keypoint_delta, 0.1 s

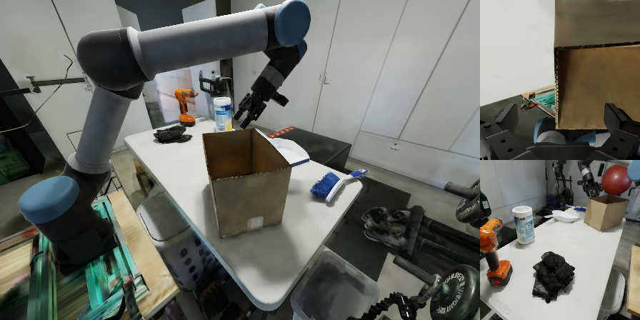R -6 202 582, -62 77 -17, 27 0 -96, 85. Camera 447, -1 53 85, 100 2 0

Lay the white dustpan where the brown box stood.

R507487502499500505501500496
